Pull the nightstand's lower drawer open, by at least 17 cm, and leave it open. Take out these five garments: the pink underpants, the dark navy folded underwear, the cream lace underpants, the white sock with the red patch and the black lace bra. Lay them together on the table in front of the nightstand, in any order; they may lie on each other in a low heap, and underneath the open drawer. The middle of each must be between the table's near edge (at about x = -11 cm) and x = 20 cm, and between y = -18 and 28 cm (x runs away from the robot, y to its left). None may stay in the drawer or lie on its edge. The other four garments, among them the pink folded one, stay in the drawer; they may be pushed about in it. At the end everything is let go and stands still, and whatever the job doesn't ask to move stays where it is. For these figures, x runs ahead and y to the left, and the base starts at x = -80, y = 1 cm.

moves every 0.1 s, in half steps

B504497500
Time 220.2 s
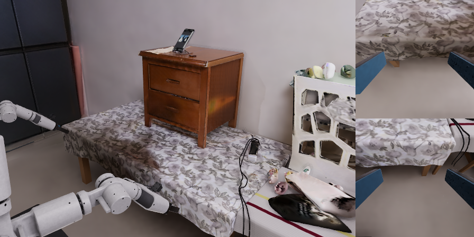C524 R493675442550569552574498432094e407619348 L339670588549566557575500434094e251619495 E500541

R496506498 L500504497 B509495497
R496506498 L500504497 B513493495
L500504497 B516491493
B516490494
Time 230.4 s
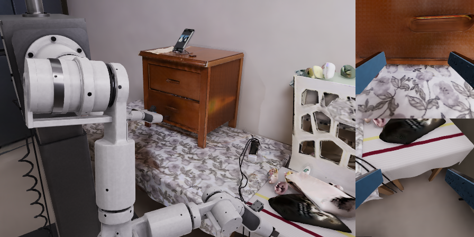C524 R575675416561569538554498416094e468619347 L480658614554531578582504442094e371613549 E523546

L527462501513504484500e515490519
L525466498513506487500e513492515
L522474497511506488500e511492512
L518480498508506490500e508494509
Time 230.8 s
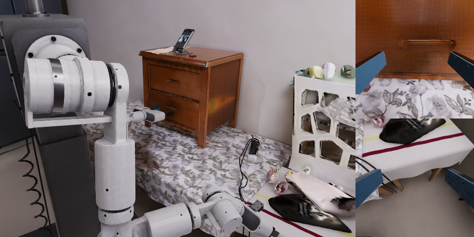C524 R575675416561569538554498416094e468619347 L485651613559519578580501440094e374611552 E523546

L512484497505504494500e504496507
L508490497e503498505
L503496498e501500502
hold
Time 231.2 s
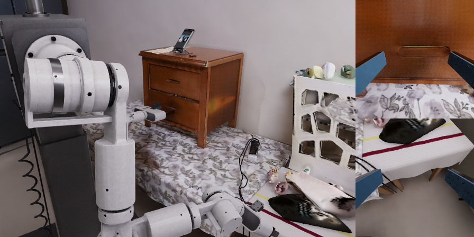C524 R575675416561569538554498416094e468619347 L486649613561516578579501439094e375611553 E523546

hold
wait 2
L506502501499502498474
L509504503499502498474
L511502502502502499484
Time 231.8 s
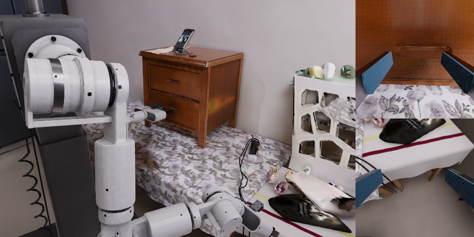C524 R575675416561569538554498416094e468619347 L487650614561515578579500439072e375610554 E523546

L511502502502502499495
L508502502
L508502502
L508502502
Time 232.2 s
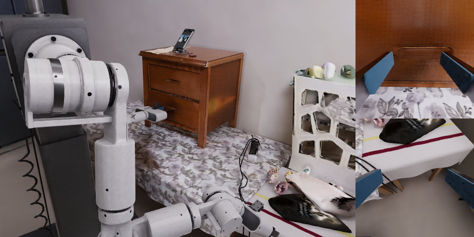C524 R575675416561569538554498416094e468619347 L488650615561514578579501438070e377610554 E523546

L507502500
L506502501
L506500501500502500489
L504500502500502500489
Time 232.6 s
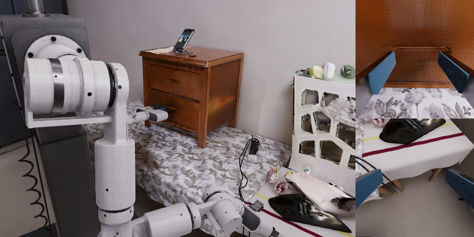C524 R575675416561569538554498416094e468619347 L490650615562515577578500438062e378609554 E523546

L505502504500500500495
L505500504
L504500502
L504500502
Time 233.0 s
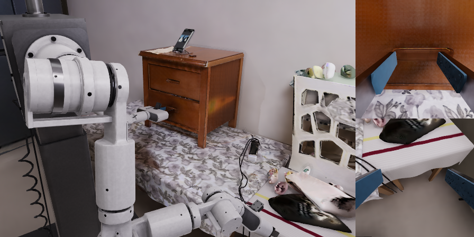C524 R575675416561569538554498416094e468619347 L490650616562514577578501438060e379609554 E523546

L507500503
L505500504
L505500504
L504500502
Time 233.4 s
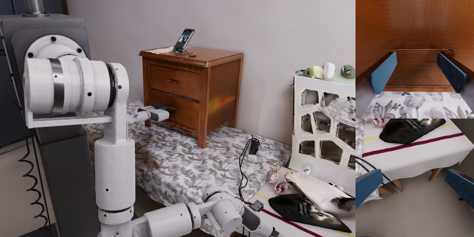C524 R575675416561569538554498416094e468619347 L491650617562514577578501438060e381608555 E523546

hold
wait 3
L503502498
L506502498
L506502498
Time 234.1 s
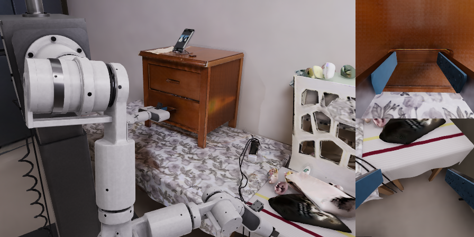C524 R575675416561569538554498416094e468619347 L492651616562514577578501438060e382608554 E523546

L504502499
L503502501
L506500501
L507500503
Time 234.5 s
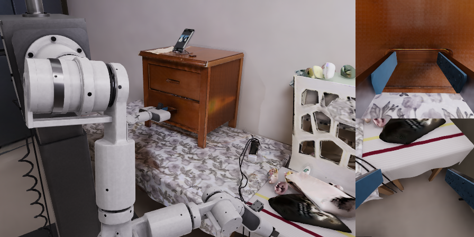C524 R575675416561569538554498416094e468619347 L493651617562514577578501438060e383608554 E523546

L506502501
hold
L502500503
L503500505
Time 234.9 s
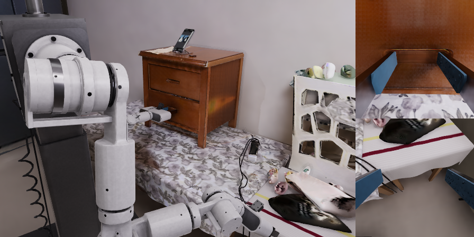C524 R575675416561569538554498416094e468619347 L494651617562514577578501438060e384607554 E523546

L505500504
L505500504
L502500503
L502500503
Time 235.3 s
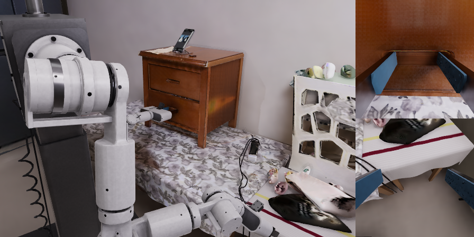C524 R575675416561569538554498416094e468619347 L495651618562514577578501438060e385607554 E523546

hold
hold
hold
hold
L501500502500502500515
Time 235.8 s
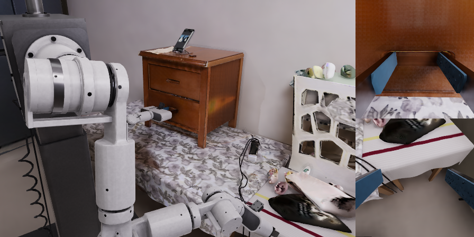C524 R575675416561569538554498416094e468619347 L495651618562514577578500437064e386606554 E523546

L501500502500502500515
L501500502500500500515
L500500500500500500508
hold
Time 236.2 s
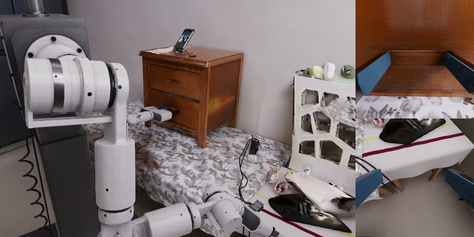C524 R575675416561569538554498416094e468619347 L495651618562515577578500437079e386606554 E523546

hold
hold
L502500499500500500514
L500500500500500500514
L500502500500500500514
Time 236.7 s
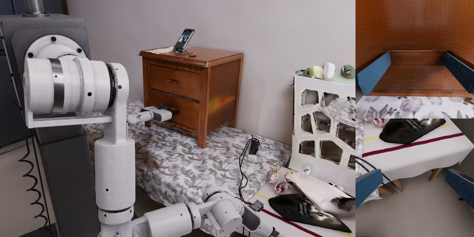C524 R575675416561569538554498416094e468619347 L495651618562515577578500437079e385607554 E523546

L500500500500500500514
L500500500499500498514
L494502495500500500514
L491500487500500500514
L486500483500500500514
L482500481500500500514
